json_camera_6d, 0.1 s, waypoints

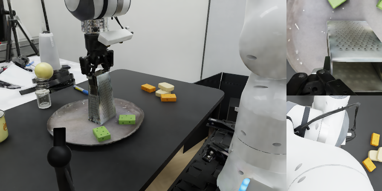R -155 -52 797, 0 91 41, -53 35 -77, 69. Camera 427, 1 -92 -40
{"arm": {"position": [-0.155, -0.052, 0.797], "rotation": [0.848, 0.216, -0.485, -0.531, 0.348, -0.773], "gripper": 0.069}}

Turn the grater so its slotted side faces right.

{"arm": {"position": [-0.155, -0.050, 0.798], "rotation": [0.847, 0.217, -0.486, -0.532, 0.338, -0.776], "gripper": 0.030}}
